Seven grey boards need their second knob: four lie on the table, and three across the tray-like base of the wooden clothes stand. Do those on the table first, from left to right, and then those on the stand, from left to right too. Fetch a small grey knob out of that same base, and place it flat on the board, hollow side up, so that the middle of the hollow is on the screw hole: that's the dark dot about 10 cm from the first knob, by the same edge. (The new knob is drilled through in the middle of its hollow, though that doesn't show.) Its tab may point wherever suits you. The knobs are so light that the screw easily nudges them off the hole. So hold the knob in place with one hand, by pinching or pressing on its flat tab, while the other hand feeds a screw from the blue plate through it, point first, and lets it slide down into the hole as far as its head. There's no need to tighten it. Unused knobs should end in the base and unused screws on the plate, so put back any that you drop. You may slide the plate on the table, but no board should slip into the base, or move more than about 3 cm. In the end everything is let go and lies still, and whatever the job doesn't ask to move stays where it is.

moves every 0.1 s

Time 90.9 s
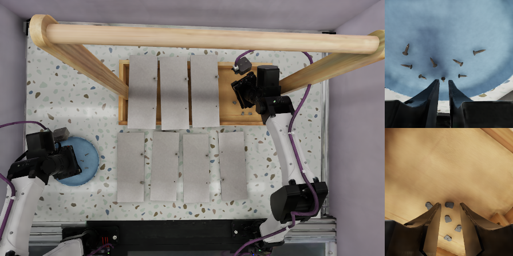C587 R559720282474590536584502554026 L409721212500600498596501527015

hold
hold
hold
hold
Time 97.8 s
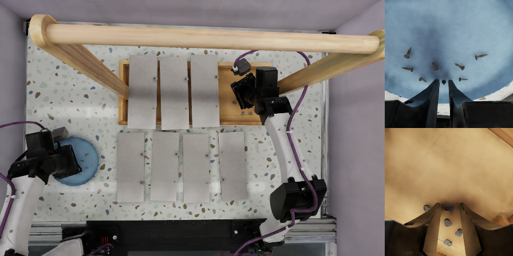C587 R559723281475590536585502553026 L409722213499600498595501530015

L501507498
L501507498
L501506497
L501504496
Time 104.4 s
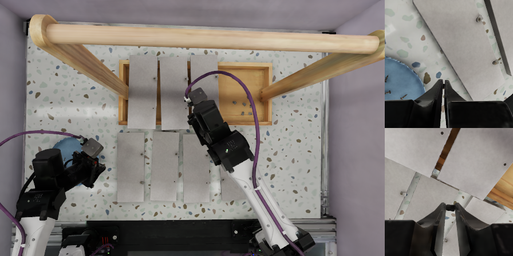C587 R520696249477593529587506548013 L438706219548582532582471451004

R481483480509510501500 L537477507519520482496
R480483479509510502500 L538477505519520482496
R479484478509510502500 L538475505520521482496
R483486480509510502500 L537476503519520482496
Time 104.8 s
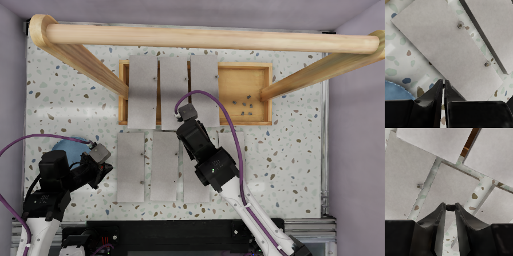C587 R513697238479593530589505545013 L444707218559574532572471437004

R483488478509510502500 L537475501519521482496
R484490477509511503500 L537475500519521481496
R486490479509511503500 L536475500518520482496
R486491477510511503500 L537474497519521481496
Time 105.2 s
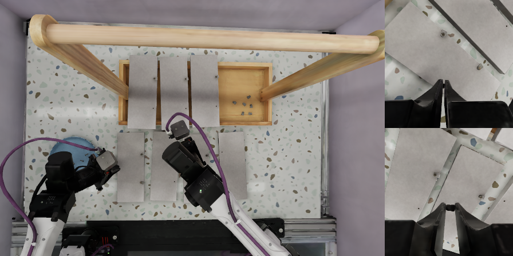C587 R507699226481593531591505542013 L450707218568567529559472425004

R486492477510511503500 L536474496519521480496
R488493480510510503500 L535474495518521480496
R489496479510510503500 L535473493518522480496
R490499479510511503500 L536472492519523479496
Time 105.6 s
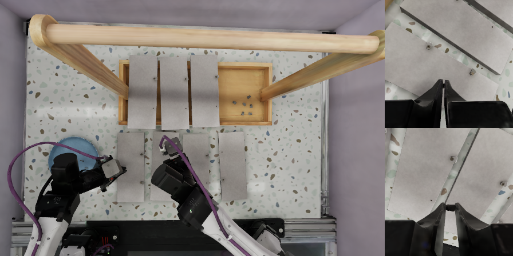C587 R503702215483593533592503539013 L456707216578558525545476414004

R493498483510510502500 L533474491517521480496
R492499483510510502500 L533475486517522478496
R493500485510510503500 L534476483518524477496
R495503487510510503500 L536477479519526475496
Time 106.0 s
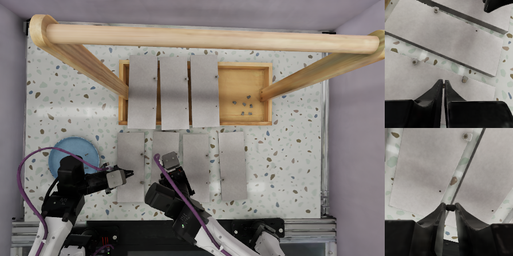C587 R501708204487593534593500536013 L462707212587547518529482406004

R496504489509509503500 L536478477519527475496
R495503498509508503500 L533480478517525475496
R495502505509507504500 L530481481515522476496
R496499510509507504500 L524480486512517479496
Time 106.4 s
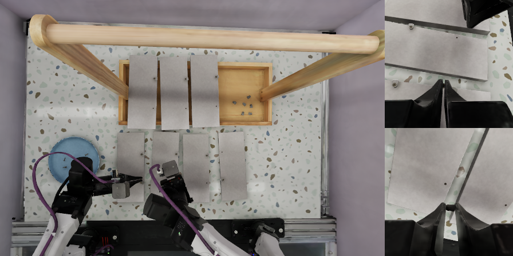C587 R500712199488593535595500532013 L469709207594535506511489401004

R497500512509505503500 L520481489511515482496
R497500513508505502500 L518481491510513483496
R497500513508504502500 L516483490508512484496
R497499512507503501500 L514483490506510486496
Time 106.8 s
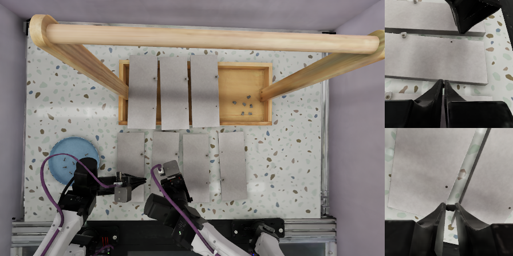C587 R499713199487592537595502531013 L471711205596529502504494400004

R498502512507503501500 L513482492505509487496
R499503511507503500500 L512482494505509487496
R499505511507503500500 L512485493503508488496
R500504511507503500500 L511486492501508489496
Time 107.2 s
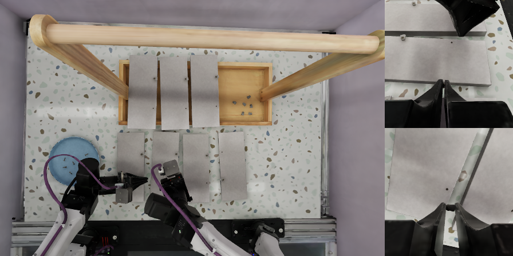C587 R499715199486592537595502531013 L473712205596528502503498400004

R499503511507503500500 L510485492501508489496
R499500511507503500500 L509482493501507489496
R499498511507503500500 L509481493501507489496
R499497511507503500500 L508480492501507489496
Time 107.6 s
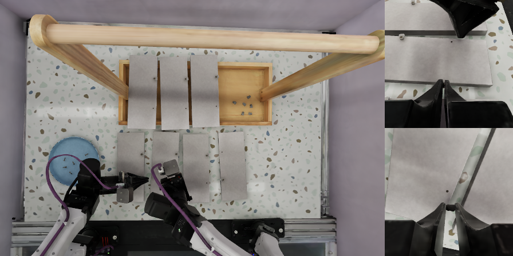C587 R499716200486592537595502531013 L473713206596527502503498400004

R500497511507503500500 L508479492501507490496
R500497511507503500500 L508480491500508490496
R500497510506503500500 L508480490500508490496
R501498507504502500500 L507481491500507490496
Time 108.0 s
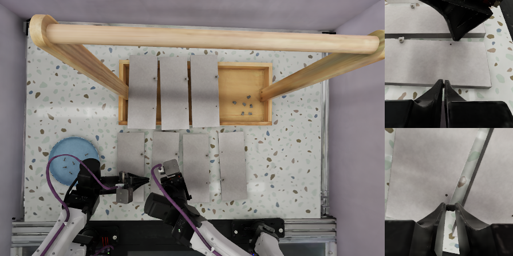C587 R499716201487590541596501529013 L474712205597525500501498400004

R501498504 L506483493500506492496
R501499502 L505486494501505493496
L503489495501504495496
L502493497501503497496
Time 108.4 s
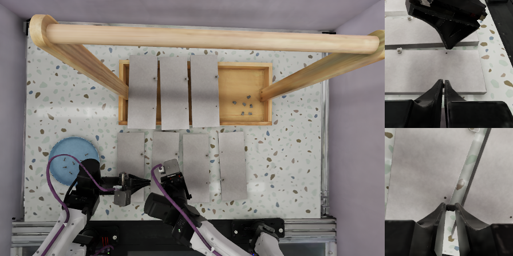C587 R499716202487589543596500528013 L475709204598519497497499400004

L501497499
hold
hold
hold
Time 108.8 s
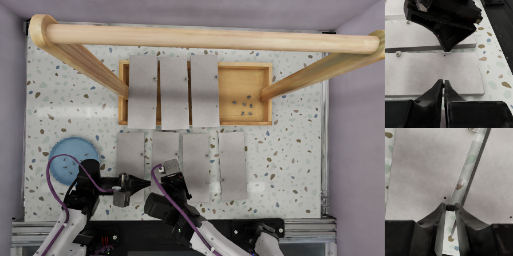C587 R499716202487589543596500528013 L475708203598517495496498400004

L499501502
L500501502
L500500503
L500500503
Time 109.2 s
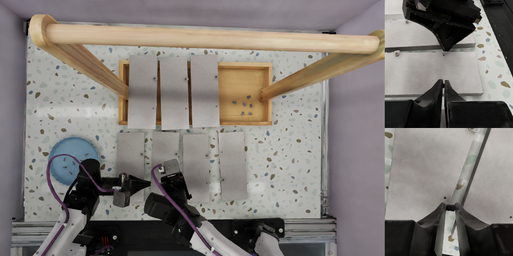C587 R499716202487589543596500528013 L475708203598518495495498400004

L500500503
L500501502
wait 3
R499499499
R499498499
R499497499
R498496500500501500500
R497496501
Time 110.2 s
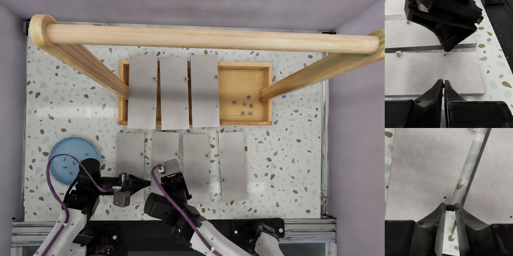C587 R499716202488590543596500528013 L475708203598518495495499400004

R495496502500503500500
R492496504500504500500
R489496505500505501500
R486496506501506501500
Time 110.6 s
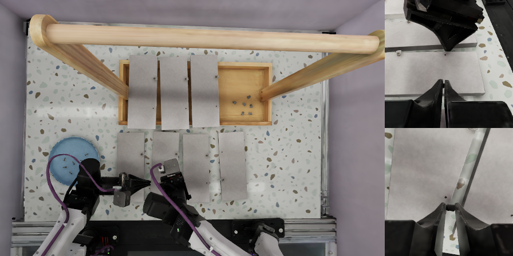C587 R498716202489590542596500526013 L475708204598518496496499400004

R487497506501506500500
R487497506501506500500
R489496507502506500500
R491497507502506500500
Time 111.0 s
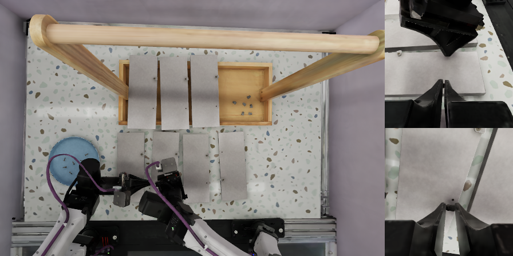C587 R496716203490590541597501522013 L475708204598518496496499400004

R493498506502504499500
R495499506503503499500
R495500506503503499500
R496501506503502499500
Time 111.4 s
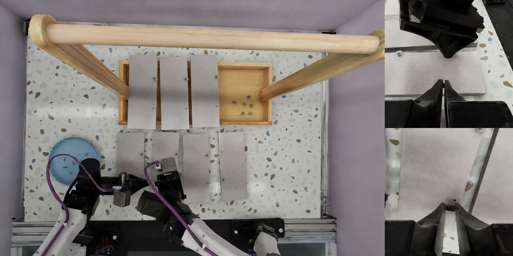C587 R495716202490591541598501521013 L475708204598518496496499400004

R496503507503502499500
R496505507503502499500
R496506507503502500500
R496507507503502500500
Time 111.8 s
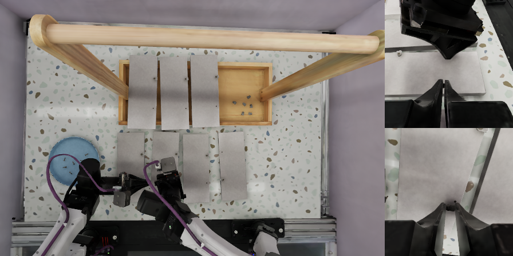C587 R495717203491591541598501521013 L475708204598518496496499400004

R496507507503502500500
R498508506503502499500
R500508505503502499500
R501507505503502499500
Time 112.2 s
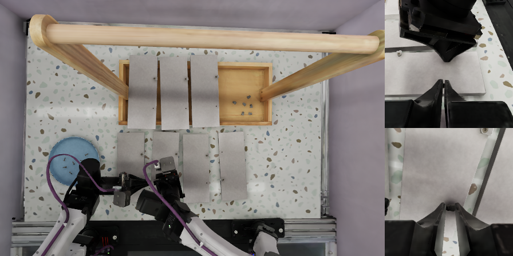C587 R494718203490590542598502521013 L475708204598518496496499400004

R501506504503502498500
R501504505503502498500
R500503505503502499500
R500503504
